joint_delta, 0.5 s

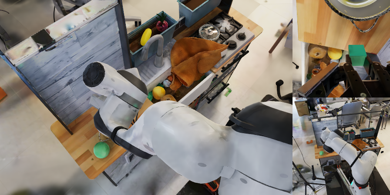R joints 43 74 -39 -74 21 134 86, 716 111 103, 9 -38 -92, 96 27 -2, 29. Camera 345 360 944, 34 -30 -89, -67 -74 0

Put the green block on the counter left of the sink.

R452596505622511474566471
